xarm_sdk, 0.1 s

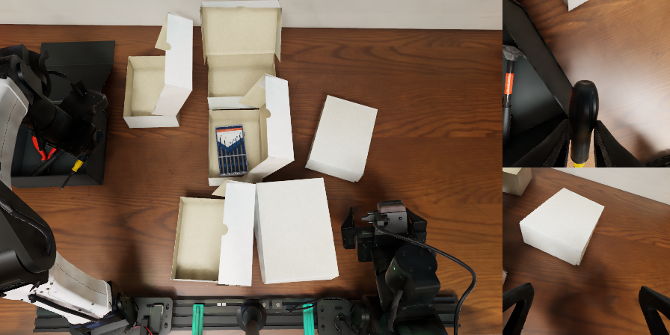R 203 -260 137, 88 -8 -48, 7 -95 29, 90. L 333 337 130, 2 -14 -99, -43 -90 12, 18. Camera 66 13 790, 33 -3 -94, 1 -100 3
right.set_servo_cartesian([203.1, -260.5, 136.5, 148.7, -56.2, 30.9])
right.set_gripper_position(850)
left.set_servo_cartesian([332.6, 337.1, 129.8, 173.1, -4.4, -25.0])
left.set_gripper_position(174)

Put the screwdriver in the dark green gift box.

right.set_servo_cartesian([203.2, -260.5, 136.6, 148.6, -56.3, 30.9])
left.set_servo_cartesian([372.3, 397.8, 137.0, 174.7, -6.5, -38.3])
left.set_gripper_position(126)
